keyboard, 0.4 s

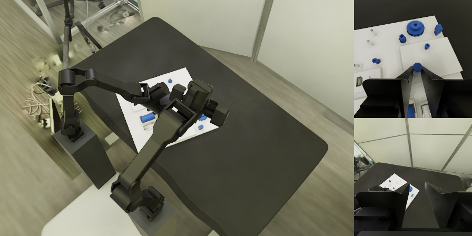R 95 789 540, 40 55 73, 86 5 -50, 34. L -30 1126 683, 56 82 9, 17 -1 -99, 12. Camera 1178, 0 86 51, 100 0 0

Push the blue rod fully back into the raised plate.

L> d1 f1 i1 l3 x12
